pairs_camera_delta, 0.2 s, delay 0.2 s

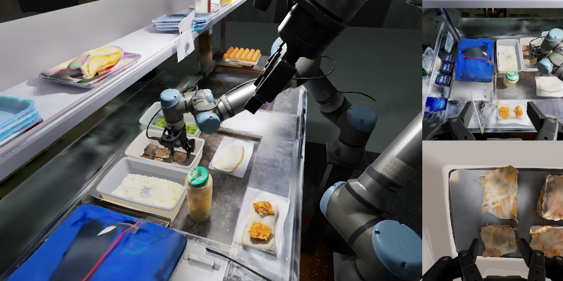R -135 63 1126, 3 73 68, -97 -16 21, 70. L 77 -77 457, -46 60 66, 31 -59 75, 88. Camera 740, 0 -80 -60

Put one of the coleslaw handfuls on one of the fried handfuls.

R: position x=+0 y=+5 z=+5 rotation rx=+0.0 ry=+0.0 rz=+0.1 grip=-40 | L: position x=+0 y=+0 z=+0
